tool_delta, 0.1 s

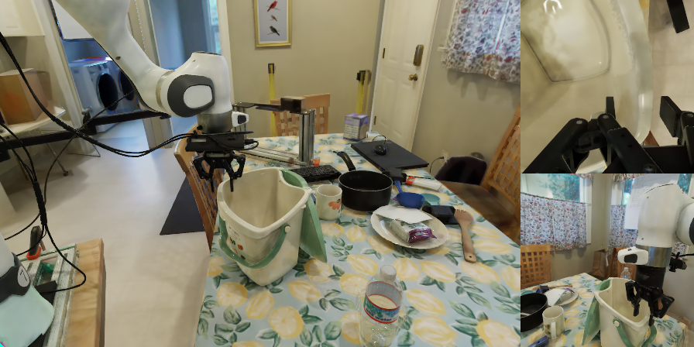R -123 387 709, 0 100 0, -100 0 -1, 44. Camera 598, -2 44 90, 100 5 0

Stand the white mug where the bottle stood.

R489475437502501494499
